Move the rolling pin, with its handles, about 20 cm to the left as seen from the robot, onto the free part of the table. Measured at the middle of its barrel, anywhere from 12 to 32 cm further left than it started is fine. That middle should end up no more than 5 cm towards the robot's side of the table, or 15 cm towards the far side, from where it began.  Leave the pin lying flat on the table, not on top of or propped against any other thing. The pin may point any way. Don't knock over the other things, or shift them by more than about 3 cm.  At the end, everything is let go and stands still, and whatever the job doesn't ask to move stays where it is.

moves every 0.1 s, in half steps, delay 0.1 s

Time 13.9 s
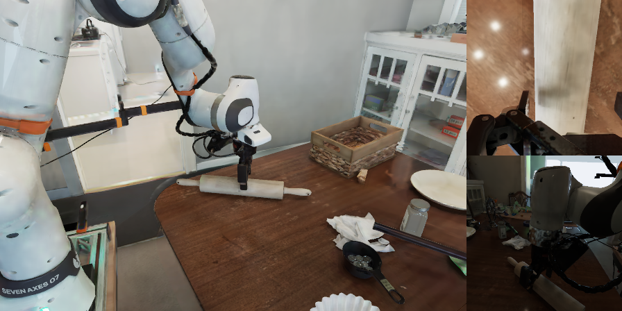C529 R506635451503600501519498598089e446495379

R472380480497496508500
R470422479497496508500
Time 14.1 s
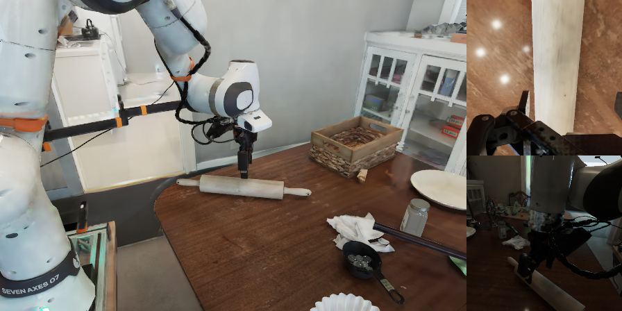C529 R507623451504600500520499598089e440490376

R470460479499496509500
R470488479498496511500
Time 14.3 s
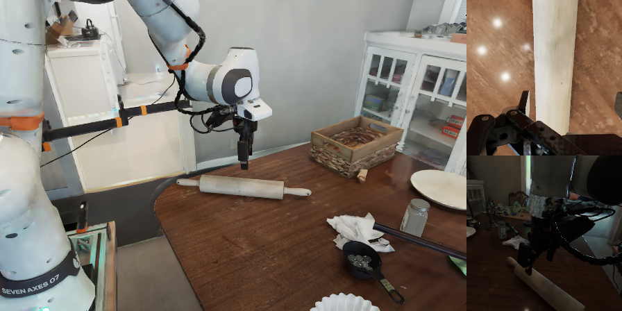C529 R507618451505600500520499598089e438488375

R470500479498496511500
R469502481498494511500
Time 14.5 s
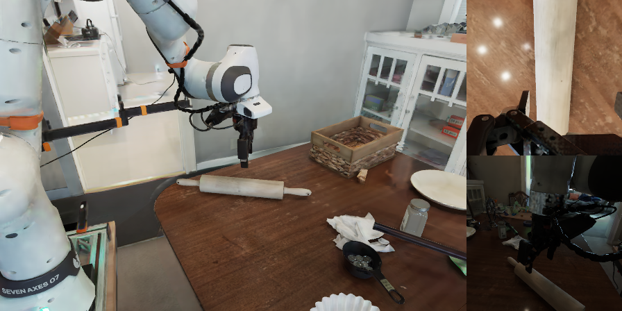C529 R507618451505600500520499598089e437488375

R471500482498494511500
R476496485499496509500
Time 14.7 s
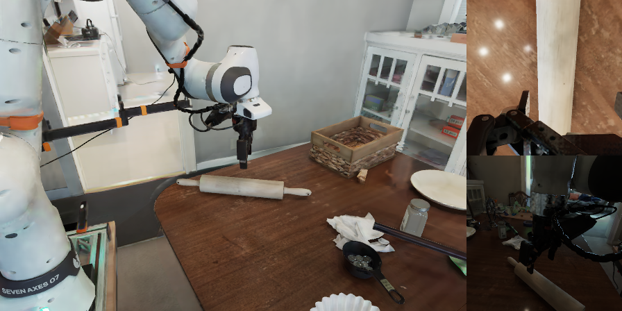C529 R506618450503600500520499598089e437488374

R485492491
R491492495
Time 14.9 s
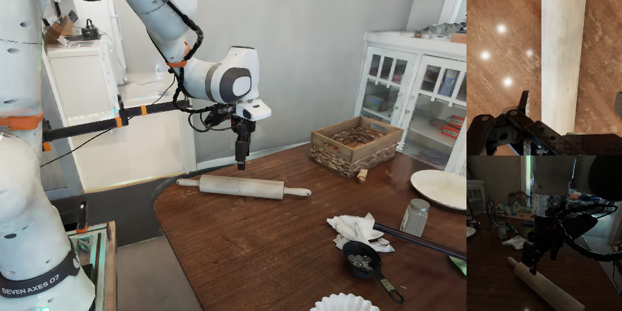C529 R504619449501600500519500598089e437488374

R497494498
hold
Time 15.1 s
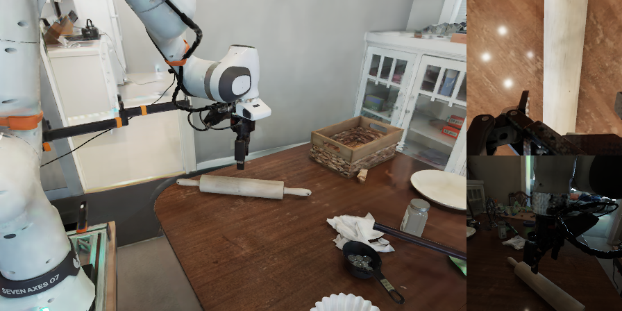C529 R503618448500600500518500598089e436487373

hold
hold
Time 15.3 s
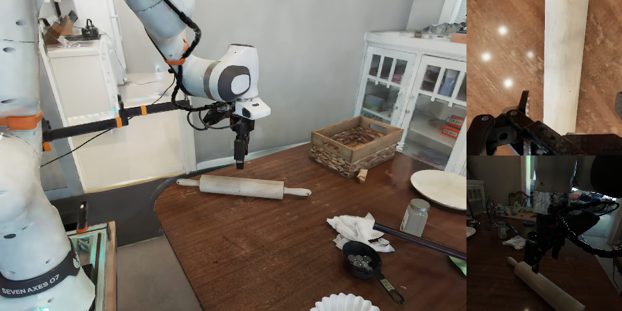C529 R503617448500600500518500598089e436487373

hold
hold
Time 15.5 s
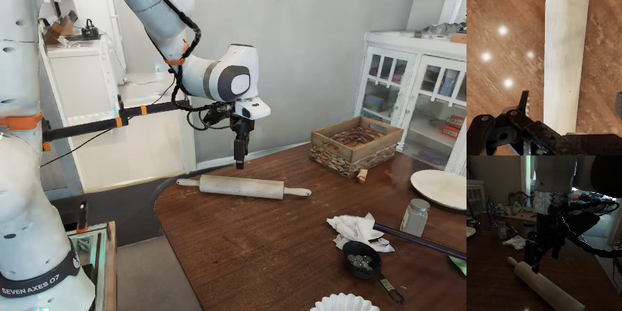C529 R503617448500600500518500598089e436487373

hold
hold
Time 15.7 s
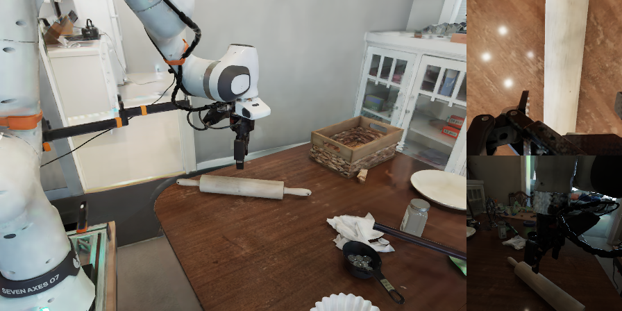C529 R503617448500600500518500598089e436487373

hold
hold
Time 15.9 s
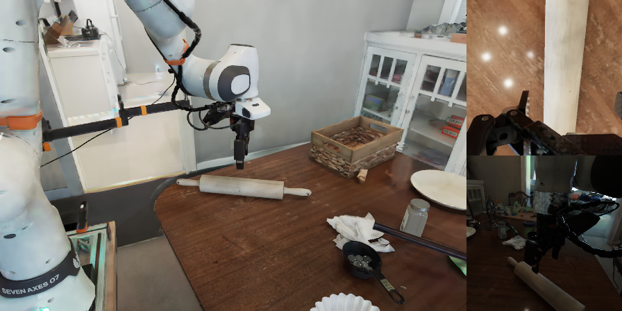C529 R503617448500600500518500598089e436487373

hold
hold
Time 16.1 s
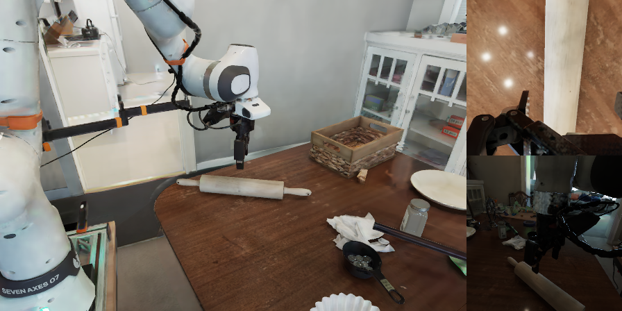C529 R503617448500600500518500598089e436487373

hold
hold
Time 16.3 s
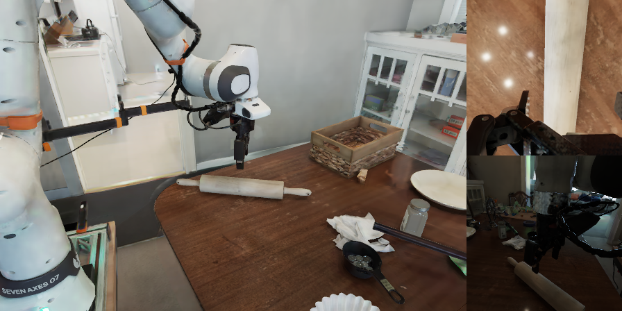C529 R503617448500600500518500598089e436487373

hold
hold
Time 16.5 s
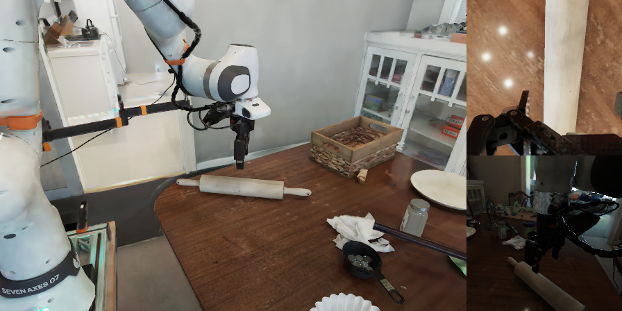C529 R503617448500600500518500598089e436487373

done
